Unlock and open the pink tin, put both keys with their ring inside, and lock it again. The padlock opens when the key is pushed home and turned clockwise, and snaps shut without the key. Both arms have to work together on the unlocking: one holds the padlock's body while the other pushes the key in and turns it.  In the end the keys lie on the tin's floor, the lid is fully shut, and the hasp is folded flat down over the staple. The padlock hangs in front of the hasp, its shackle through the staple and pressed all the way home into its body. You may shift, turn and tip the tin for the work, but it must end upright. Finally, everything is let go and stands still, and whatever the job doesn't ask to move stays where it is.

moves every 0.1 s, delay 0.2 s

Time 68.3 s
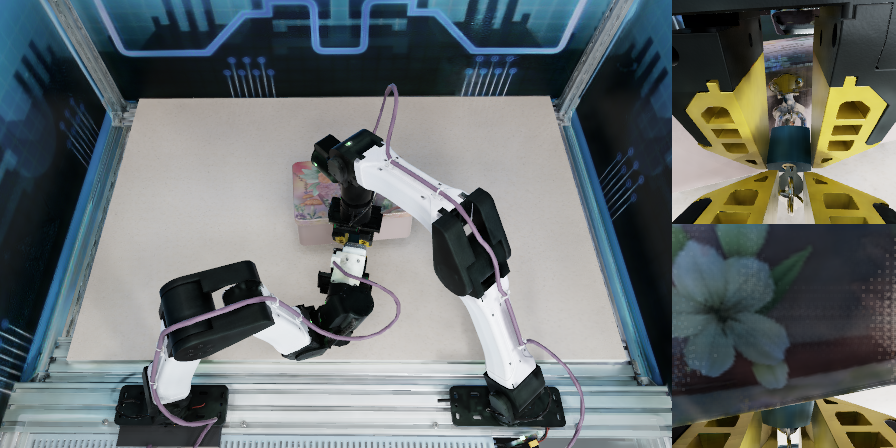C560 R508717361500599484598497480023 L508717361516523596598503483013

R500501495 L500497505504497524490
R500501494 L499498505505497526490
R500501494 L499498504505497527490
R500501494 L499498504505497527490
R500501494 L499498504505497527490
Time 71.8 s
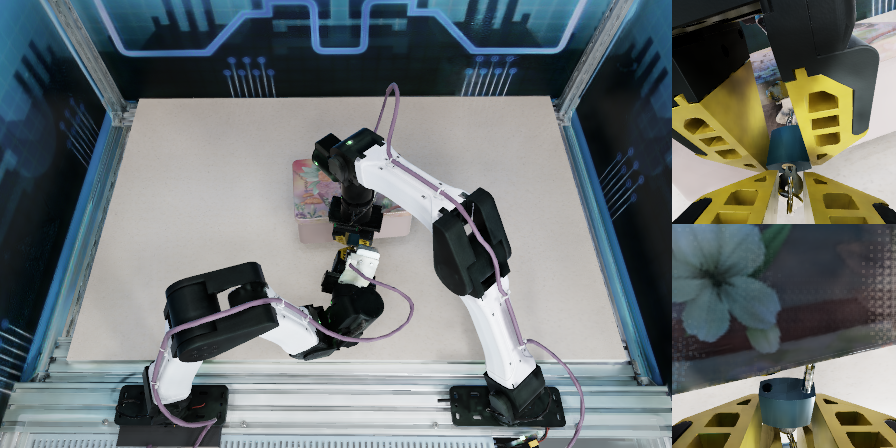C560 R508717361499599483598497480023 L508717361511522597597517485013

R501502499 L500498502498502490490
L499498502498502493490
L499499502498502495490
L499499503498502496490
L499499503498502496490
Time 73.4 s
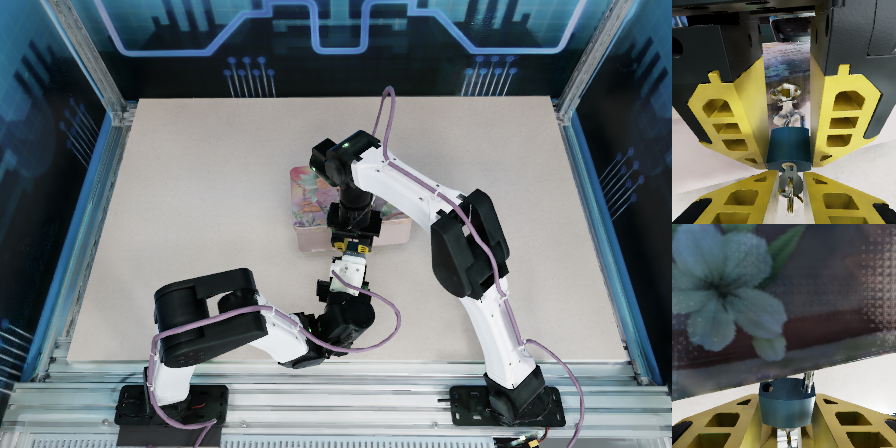C560 R508716356500597477598496481023 L507716356516522596599503483013

R501504514506500500490 L493500484
R501503514506500500490 L494500482
R501502515506500500490 L494499484
R502502516507501500490 L495499485
R502502517507501500490 L495499486
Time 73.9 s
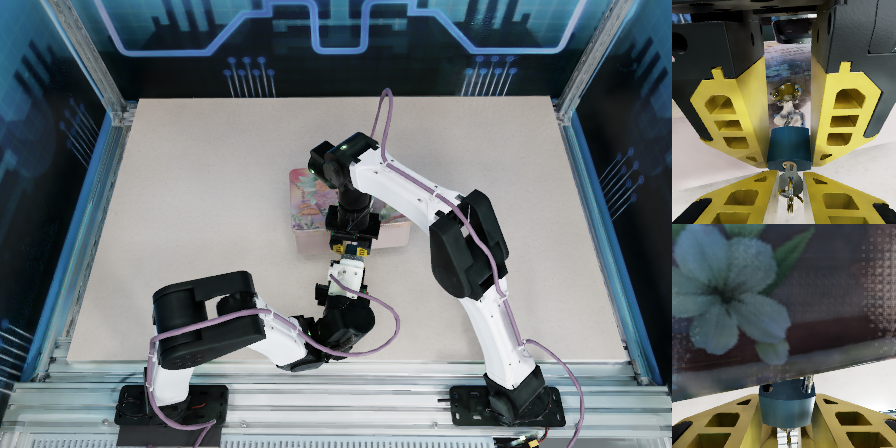C560 R507716355500597476598496482023 L506716354515522596599502484013

R503502518507501500490 L496499487
R502502518507501500490 L496498488
R502502519507501500490 L496498488
R502502519507501500490 L496499488
R503502518507501500490 L496498489
R502502519507501500490 L496498489
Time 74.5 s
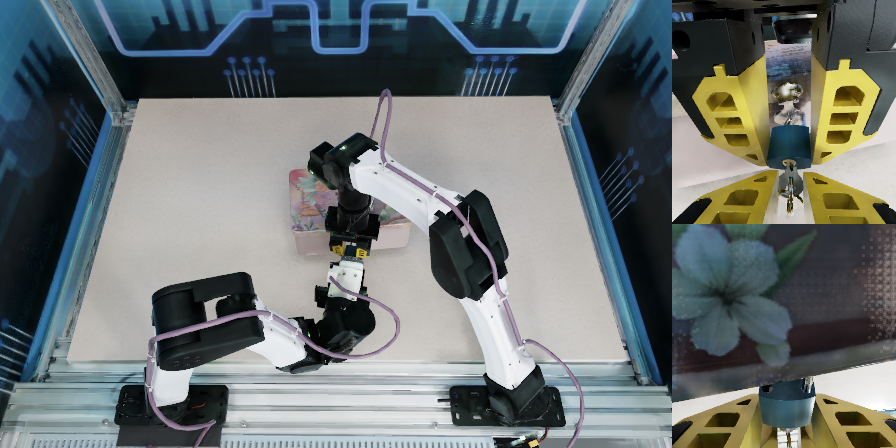C560 R507716355500597475598496482023 L506717354515522596599502484013

R502502518507501500490 L496498489
R502502518507501500490 L496498491
R500500512505500500490 L497495495
R498500504 L501485500502499493490
R496499499 L504481502502499491490
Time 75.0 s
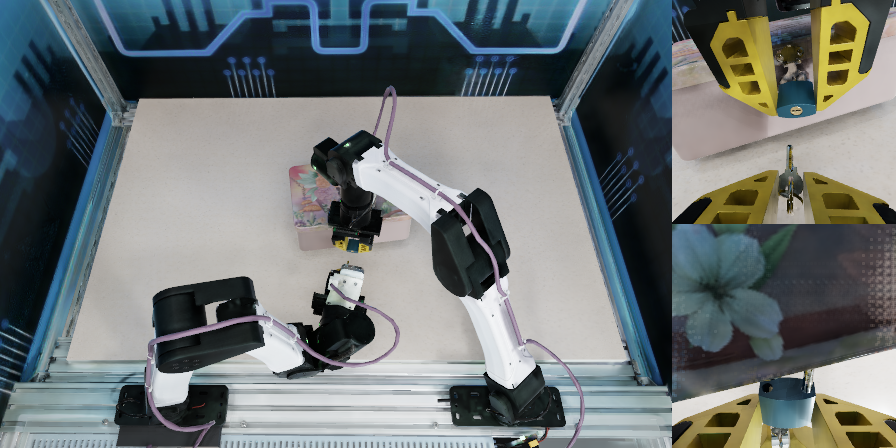C560 R508717360500598481598496480023 L504721350515527595598511481013

R497500497 L504483502502499491490
R498500497 L503487502502499493490
R499500498 L502493501502499496490
R499500498 L502495501501499497490
R499500498 L501496501
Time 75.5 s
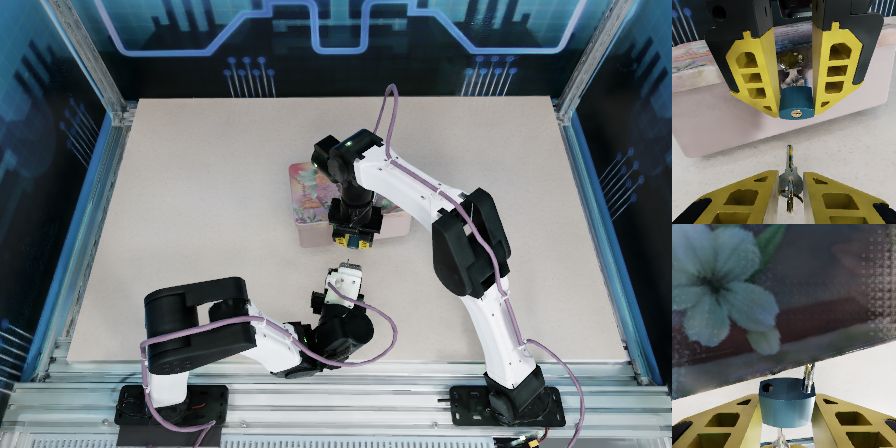C560 R508717360500598483598497480023 L505718350516525596598505482013

R499500497 L500498501
R499501497 L500498501
R500501497 L500497501
R500501497 L500496501
R500501497 L500496501
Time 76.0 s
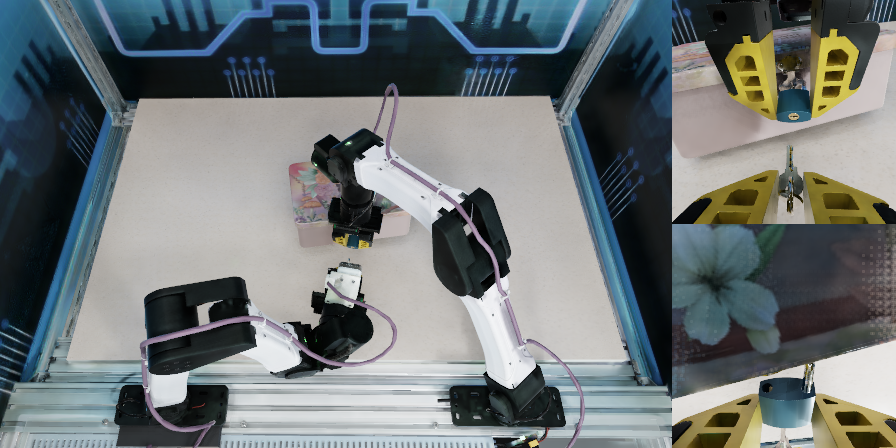C560 R508717361499599483598497480023 L505717350517524596598504482013

R500501498 L500495501
R500501498 L500495501
R500501498 L500495501
L500497501
hold
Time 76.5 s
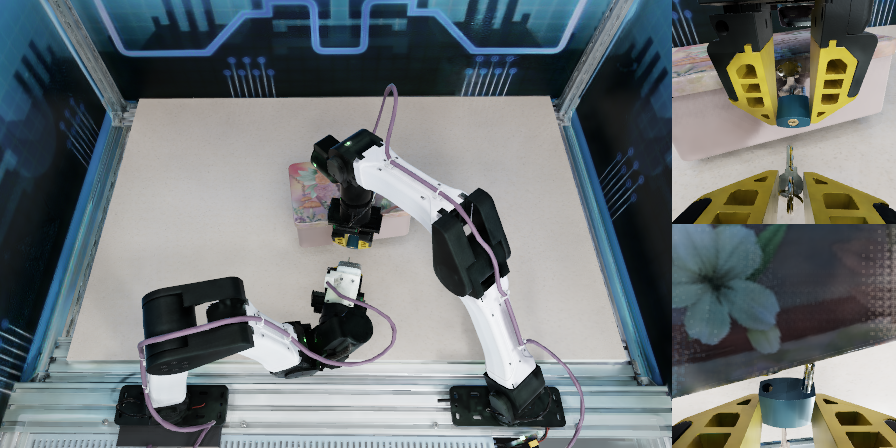C560 R508717360500599483598497480023 L505716350517523596598502482013

hold
hold
hold
hold
hold
hold
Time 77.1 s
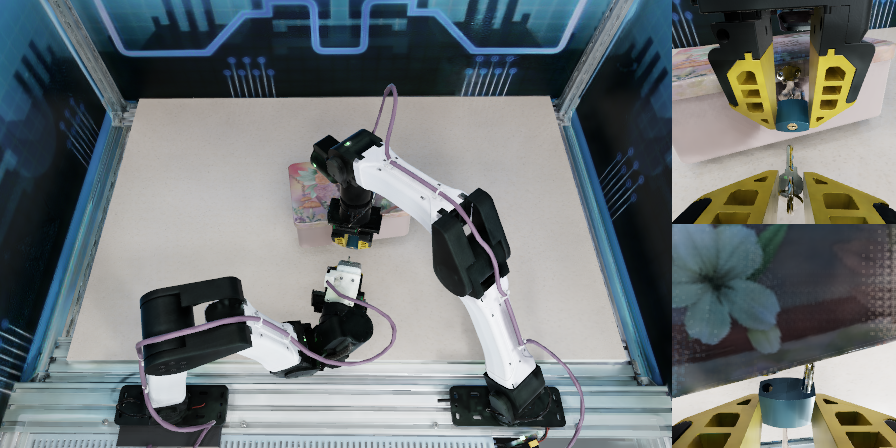C560 R508717360500599483598497480023 L505715351516523596598502483013

hold
hold
hold
hold
hold
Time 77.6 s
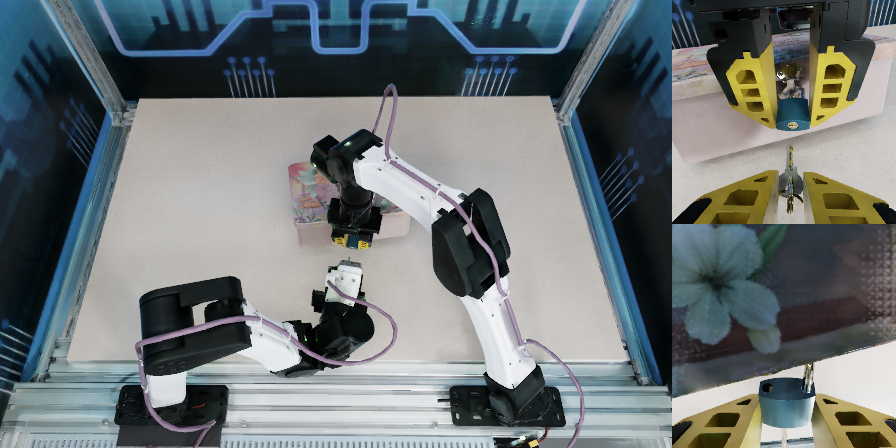C560 R508717360500599483598497480023 L505715351516524596598504483013

L487504494496501503490
L473508488491502507490
L468511486490502509490
R501505498505500501490 L461521487486504512490
R501510497510500502490 L458532490482505514490
R500510498512501502490 L460534491482505514490
R496501505519501505490 L458532496481505512490
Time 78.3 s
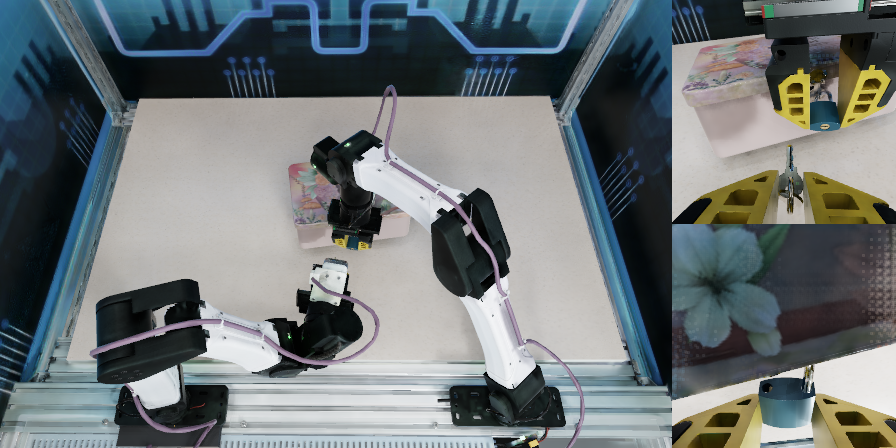C560 R509721358502598482598495481023 L496713347516532593598506481013

R491495513525502508490 L457533497479506511490
R492494515524503509490 L460533497480505510490
R491497516524504508490 L461532499479506509490
R491499518525505508490 L462533500478508508490
R492500518524505508490 L462533500479508508490
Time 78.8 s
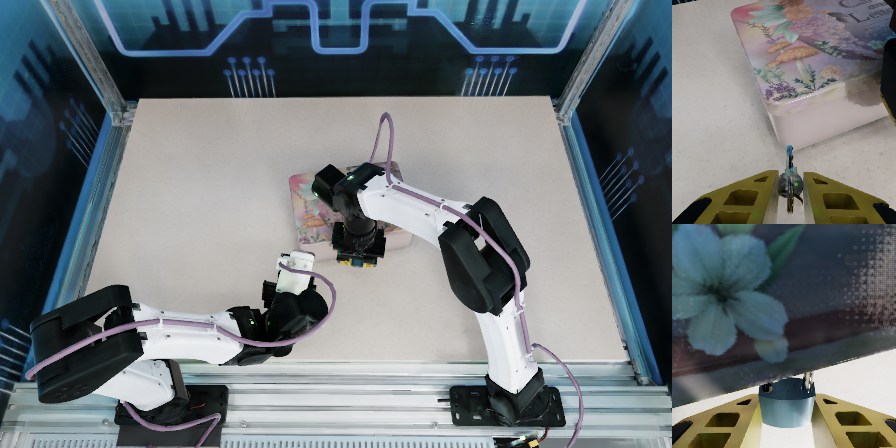C560 R510725354501600496599498485023 L481717350513549586598507481013

R492499518523506509490 L465531502479510506490
R492499518522507510490 L468531503479511504490
R493499517521508510490 L468531505479511502490
R492496517520512515490 L478533501482512501490
R490493516519515519490 L490536497484513500490
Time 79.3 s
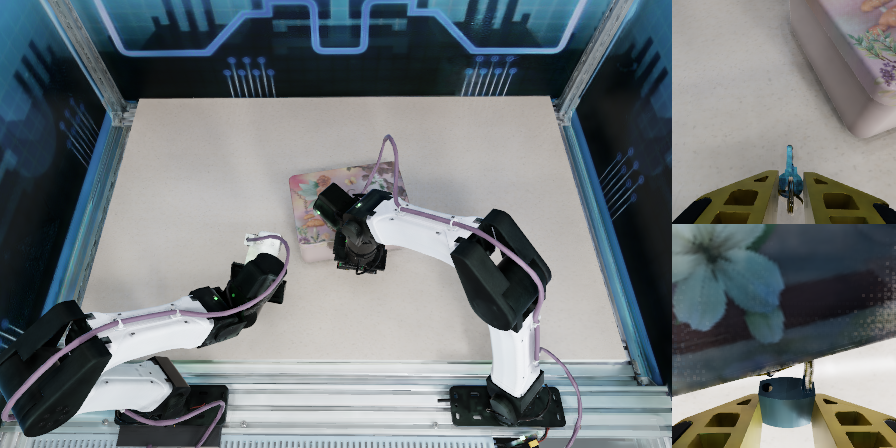C560 R510730354496599516599506485023 L462722358510566575598505483013

R490490515518517521490 L500539492488513500490
R489488515517516521490 L505539490492511500490
R488486516515515520490 L507532491496509499490
R487485517516516522490 L508519496499507498490
R487484517517517523490 L508510499500506498490
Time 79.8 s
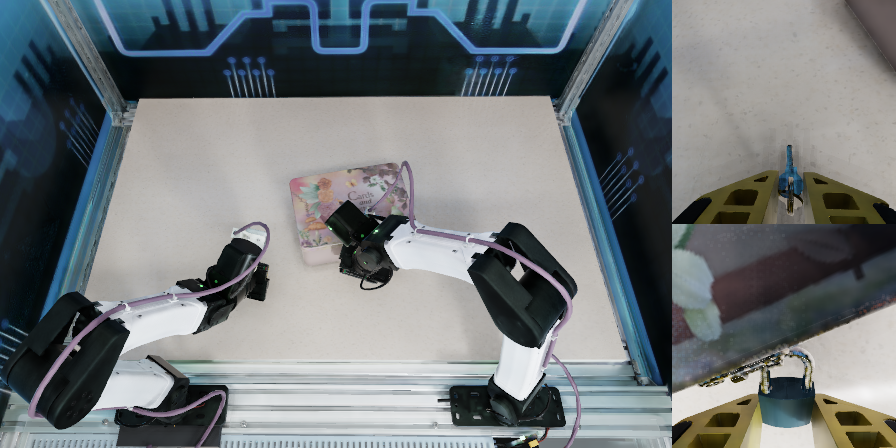C560 R510732354485594530594523474023 L458733357513576564597504476013

R487483517518518525490 L507509497499505498490
R487482517518519526490 L505510496498505499490
R487481518518520528490 L505511495498505499490
R487480518518520528490 L504511495498505499490
R488479517518520529490 L503509495498504500490
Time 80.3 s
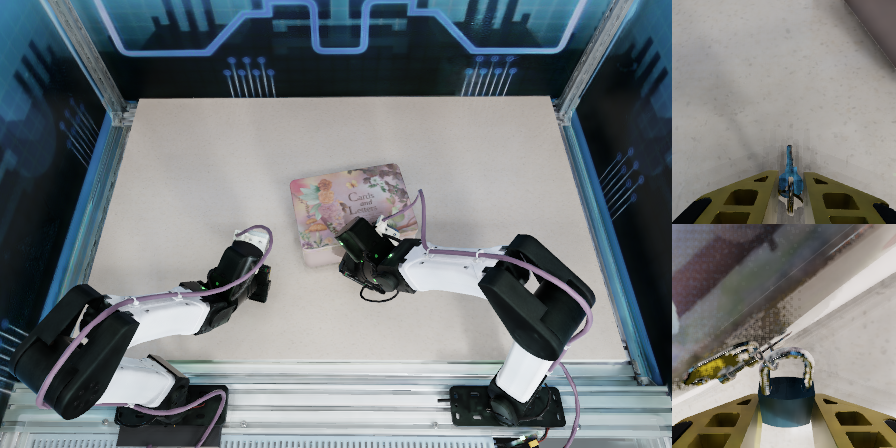C560 R508733355474585545582544465023 L459734358515575565597503475013

R489478516518520529490 L501509494497503500490
R490477515517520529490 L499509493497502501490
R491476515517519529490 L498509493496501501490
R491476516517519530490 L497508493496501502490
R492476517518520530490 L497508493496501502490
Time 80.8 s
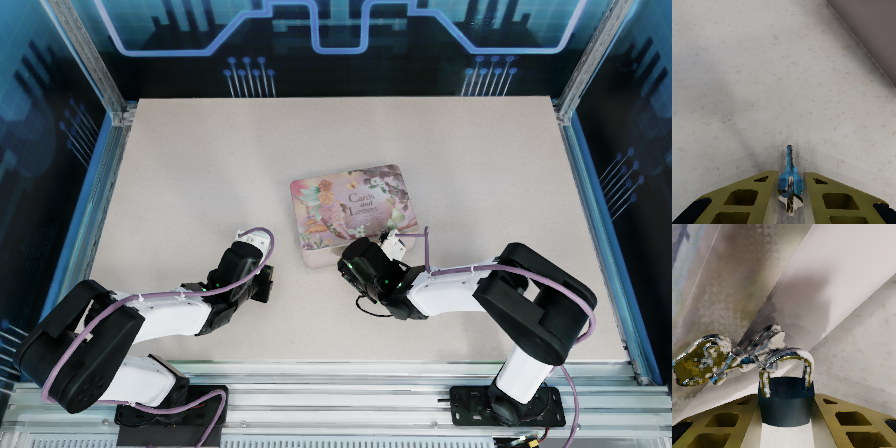C560 R505733356466570563563567460023 L460734359518573566596502472013

R493475517518520530490 L497508493496500502490
R494475515518520531490 L497508493496500502490
R496474514518519531490 L497507493496500502490
R498474512518519532490 L497507493496500502490
R501476510513515526490 L497507493496500502490
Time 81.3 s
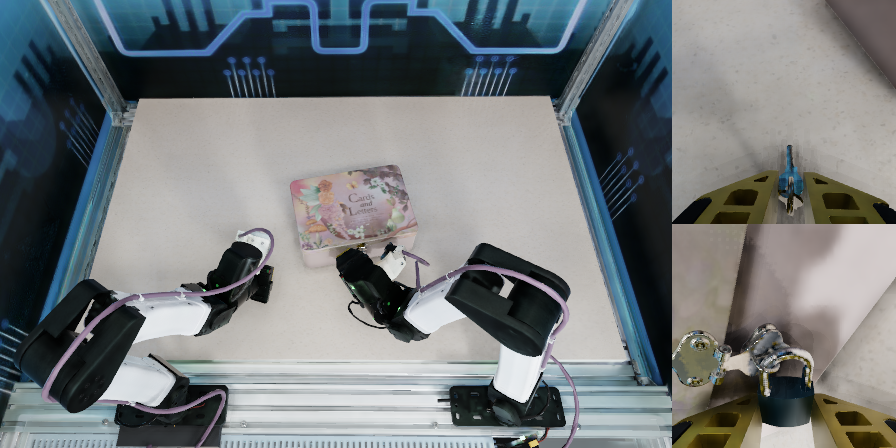C560 R501732359465551579539584463023 L460734359518573566596502472013

R503477509510511521490 L497506494497500501490
R504478507507508516490 L497506494497500501490
R504480507506506513490 L497506495497500501490
R504482506506506512490 L497506495497500501490
R504482505506505511490 L497506494497500501490
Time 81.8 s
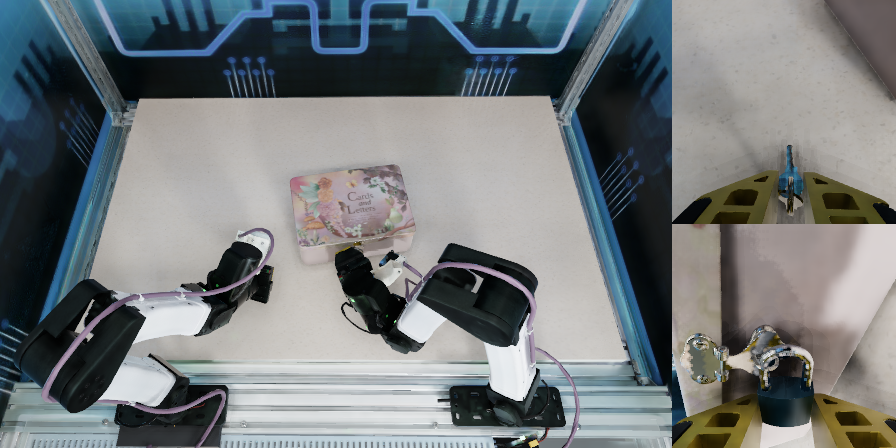C560 R500731360466540585524591467023 L460734359518573566596501472013

R503483505505505510490 L497506495497500501490
R500483505505503509490 L497506495497500501490
R498484505505502508490 L497506495497500501490
R497485504504501507490 L497506495497500501490
R497488503503500505490 L497506495497500501490
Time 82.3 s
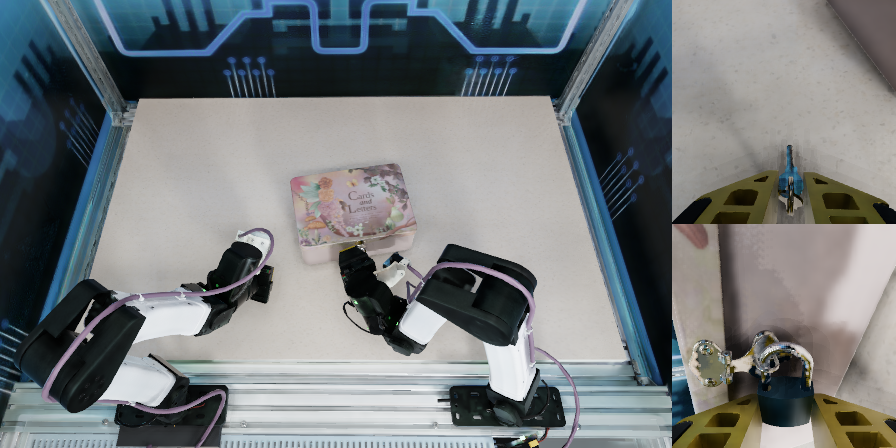C560 R502729361468537587518593467023 L460734359518573566596501472013

R497492502502500503490 L497506495497500501490
R498495501 L497506495497500501490
R498497501 L497506495497500502490
R499498501 L497506495497500502490
L497506495497500502490
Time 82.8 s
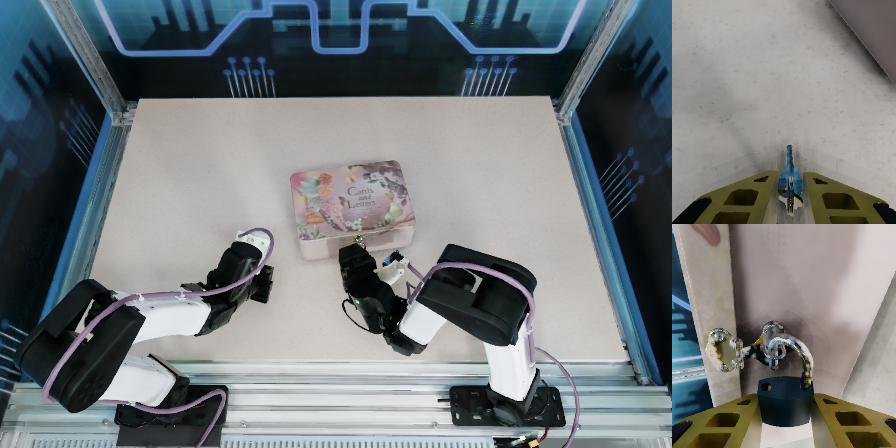C560 R501727362467533588514594470023 L460734359519573566596501472013

L497506495497500502522
L497506495497500502522
R499502499 L497505496498500501518
R500503499 L502492506504499499500
R500503499 L502492506504499499500
